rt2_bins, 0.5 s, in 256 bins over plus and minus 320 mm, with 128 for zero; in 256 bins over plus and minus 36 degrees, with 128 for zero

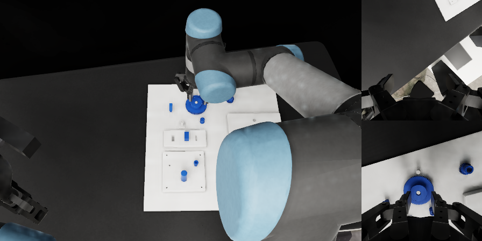R 629 -137 57, 0 0 -100, -45 -89 0, 34. L 330 249 317, 0 -2 -100, -66 -75 1, 85. Camera 116 16 900, 47 -9 -88, -20 -98 0

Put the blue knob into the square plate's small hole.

0 128 128 129 128 128 128 153 128 128 128 128 128 128 0
